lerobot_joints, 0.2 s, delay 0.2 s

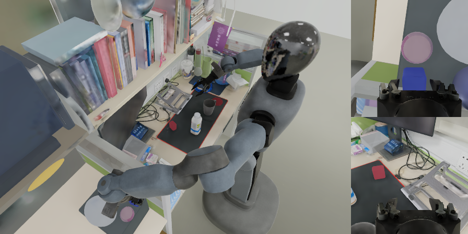R joints -21 13 -31 107 57 -16 -24, 479 -193 139, 46 64 -61, 82 -57 0, 67. L joints 78 27 -8 -72 135 22 -65, 344 613 174, 4 -22 -97, 99 17 0, 66. Camera 7 793 1158, 35 -54 -76, -84 -54 0
{"right_j1.pos": -20.6, "right_j2.pos": 12.9, "right_j3.pos": -31.2, "right_j4.pos": 107.3, "right_j5.pos": 57.4, "right_j6.pos": -15.9, "right_j7.pos": -24.3, "right_grip.pos": 65, "left_j1.pos": 78.2, "left_j2.pos": 26.7, "left_j3.pos": -8.1, "left_j4.pos": -72.0, "left_j5.pos": 134.6, "left_j6.pos": 22.5, "left_j7.pos": -65.0, "left_grip.pos": 64}

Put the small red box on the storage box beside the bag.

{"right_j1.pos": -20.6, "right_j2.pos": 12.9, "right_j3.pos": -31.2, "right_j4.pos": 107.3, "right_j5.pos": 57.4, "right_j6.pos": -15.9, "right_j7.pos": -24.3, "right_grip.pos": 65, "left_j1.pos": 74.5, "left_j2.pos": 29.0, "left_j3.pos": -6.7, "left_j4.pos": -72.0, "left_j5.pos": 132.5, "left_j6.pos": 22.6, "left_j7.pos": -68.5, "left_grip.pos": 65}
